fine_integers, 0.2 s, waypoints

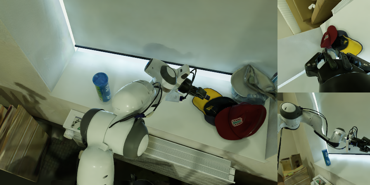R 544 -484 193, -25 -83 -50, 46 36 -81, 42. Camera 6 -155 1282, 46 0 -89, 0 -100 0
54447,-48390,19265,8396,25623,-15555,4164

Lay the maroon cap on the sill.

56753,-52022,17454,9074,24242,-17448,4237
